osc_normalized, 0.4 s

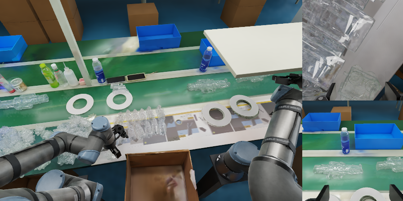R 260 -660 429, 84 0 -54, 0 -100 1, 88. L 181 206 38, 0 0 -100, -81 -59 0, 75. Camera -221 47 960, 63 -10 -77, -16 -99 0

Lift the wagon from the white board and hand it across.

[0.000, 0.000, 0.000, 0.000, 0.000, 0.000, -1.00, 0.000, 0.000, -0.020, 0.000, 0.000, 0.000, -0.72]
